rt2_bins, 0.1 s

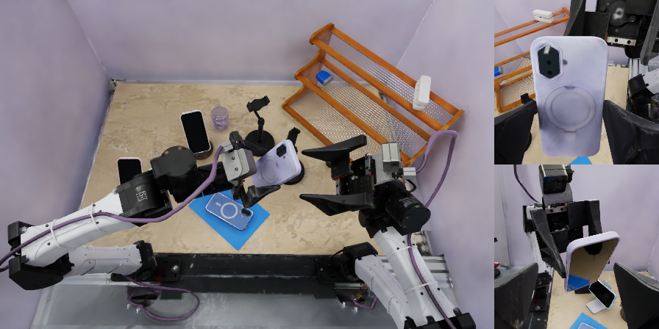R 113 -113 436, 6 89 46, 99 -10 7, 89. L 136 -40 406, 30 -95 -4, -94 -29 -17, 75. Camera -152 11 957, 48 -1 -88, 0 -100 1

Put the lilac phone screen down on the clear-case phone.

0 128 127 131 127 127 126 0 133 127 112 143 127 127 76
